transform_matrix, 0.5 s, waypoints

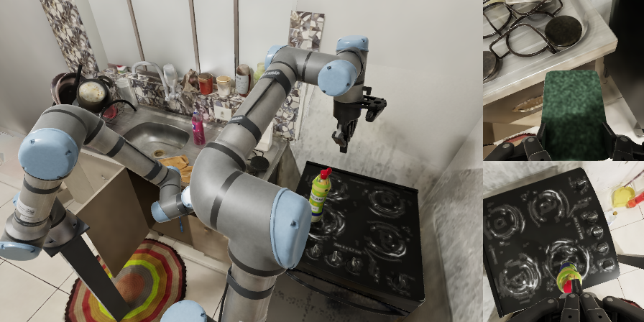R 615 -493 1087, -2 -18 -98, -100 10 0, 0. L 447 -105 684, 52 12 -85, -12 -97 -21, 66. Camera -116 -616 1628, 62 43 -66, 57 -82 0
right matrix: -0.094 -0.995 -0.022 0.615 -0.979 0.097 -0.178 -0.493 0.179 0.005 -0.984 1.087; gripper: 0.000
left matrix: 0.848 -0.118 0.516 0.447 -0.210 -0.970 0.123 -0.105 0.486 -0.213 -0.848 0.684; gripper: 0.066

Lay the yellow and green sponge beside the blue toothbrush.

right matrix: -0.092 -0.995 -0.024 0.615 -0.980 0.095 -0.177 -0.493 0.179 0.007 -0.984 1.086
left matrix: 0.818 0.290 0.497 0.343 0.035 -0.887 0.460 0.138 0.574 -0.359 -0.736 0.653; gripper: 0.025
